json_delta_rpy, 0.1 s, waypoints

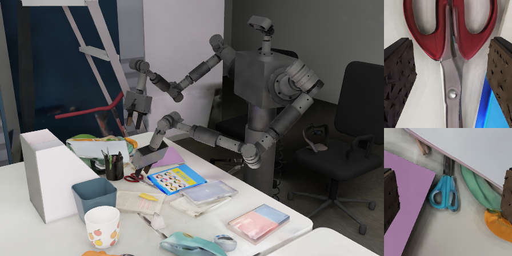R 558 -217 165, 27 13 -95, 45 -89 1, 60. L 591 85 50, 23 -44 -87, -89 -46 0, 41. Camera 934 1675 846, -32 -88 -34, -94 34 0

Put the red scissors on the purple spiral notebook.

{"right": {"position": {"x": -0.7, "y": 1.7, "z": -0.4}, "rotation": {"roll": 0.0, "pitch": 0.4, "yaw": 0.0}}, "left": {"position": {"x": -0.4, "y": 1.0, "z": -0.2}, "rotation": {"roll": 0.2, "pitch": 0.1, "yaw": 0.0}, "grip": 0.54}}
